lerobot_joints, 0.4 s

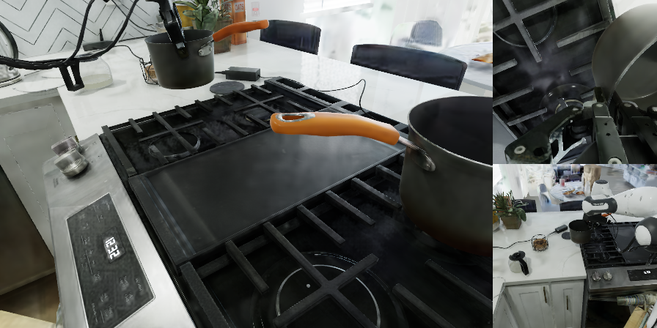R joints -9 11 -19 -101 3 124 36, 605 -301 173, 18 -12 -98, 89 45 10, 4. Camera -58 -641 333, 80 25 -54, 26 -96 -5
{"j1.pos": -9.0, "j2.pos": 11.0, "j3.pos": -18.7, "j4.pos": -100.5, "j5.pos": 2.9, "j6.pos": 124.3, "j7.pos": 35.5, "grip.pos": 5}

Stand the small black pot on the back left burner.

{"j1.pos": -12.9, "j2.pos": 17.8, "j3.pos": -21.3, "j4.pos": -90.4, "j5.pos": 5.3, "j6.pos": 119.4, "j7.pos": 40.7, "grip.pos": 0}
